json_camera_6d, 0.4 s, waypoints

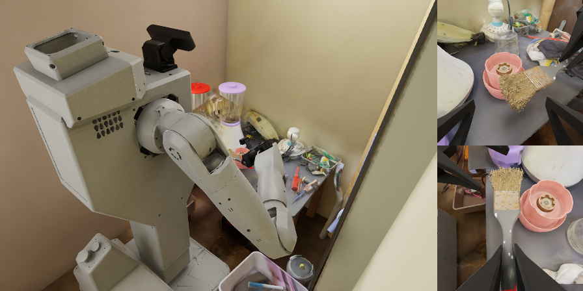R 128 82 1398, -42 30 86, 78 -37 51, 15. L 16 30 1468, 91 19 38, 22 55 -81, 89. Camera 964, 0 -83 -56
{"right": {"position": [0.128, 0.082, 1.398], "rotation": [-0.467, -0.881, 0.078, 0.778, -0.368, 0.510], "gripper": 0.015}, "left": {"position": [0.016, 0.030, 1.468], "rotation": [0.365, -0.811, -0.457, 0.216, 0.551, -0.806], "gripper": 0.089}}

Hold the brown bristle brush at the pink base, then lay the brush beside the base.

{"right": {"position": [0.101, 0.149, 1.445], "rotation": [-0.461, -0.885, 0.070, 0.771, -0.360, 0.525], "gripper": 0.000}, "left": {"position": [0.006, 0.032, 1.463], "rotation": [0.367, -0.811, -0.456, 0.217, 0.551, -0.806], "gripper": 0.090}}
